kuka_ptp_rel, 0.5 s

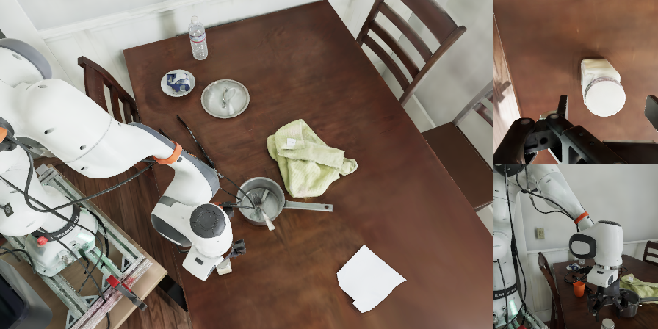R joints -18 13 -43 -140 19 148 51, 218 -433 124, 0 0 -100, 80 -60 0, 78. Camera 109 -629 1123, 34 30 -89, 64 -76 0

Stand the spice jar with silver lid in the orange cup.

PTP_REL {A1 -1.85, A2 2.72, A3 2.51, A4 0.44, A5 3.52, A6 1.47, A7 -2.57}
GRIP(77.9)
